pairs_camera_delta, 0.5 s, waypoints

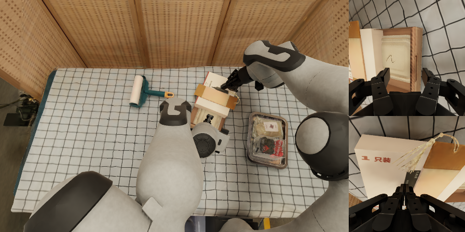R 246 -146 926, -56 28 78, -23 85 -47, 1. L 133 51 835, 17 -9 98, -36 92 15, 55. Camera 871, 1 -36 -93

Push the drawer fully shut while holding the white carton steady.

R: position x=-3 y=+9 z=+0 rotation rx=+0.1 ry=+0.0 rz=+0.0 grip=-1 | L: position x=+12 y=-18 z=+31 rotation rx=+1.2 ry=+0.9 rz=-0.9 grip=+1
